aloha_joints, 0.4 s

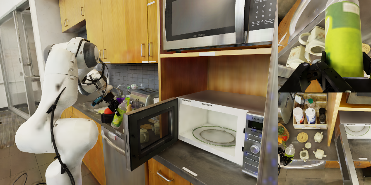R joints 43 23 -3 -101 -35 114 116, 557 311 137, 29 -46 -84, 85 52 1, 61. Camera -231 -559 504, 74 65 -19, 65 -76 -4
[0.752, 0.398, -0.055, -1.759, -0.612, 1.989, 2.021, 0.70]

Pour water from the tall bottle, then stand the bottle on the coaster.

[0.663, 0.316, -0.033, -1.866, -0.420, 2.078, 1.956, 0.25]
